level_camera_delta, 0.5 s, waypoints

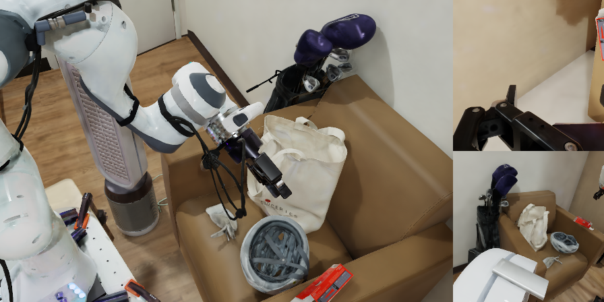R 124 706 528, 62 53 -58, -9 78 62, 88. Camera 1050, 0 73 68, 100 0 0

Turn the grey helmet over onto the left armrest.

R528656617534476472500
